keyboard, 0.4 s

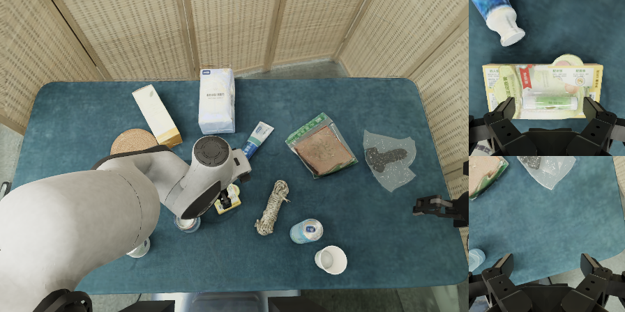R 469 636 81, -1 100 0, 96 1 -29, 85. L -37 836 190, 0 100 0, 43 0 -90, 85. Camera 876, 1 94 33, 100 -2 0

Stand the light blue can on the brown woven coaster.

L> d10 r45 s5 x5
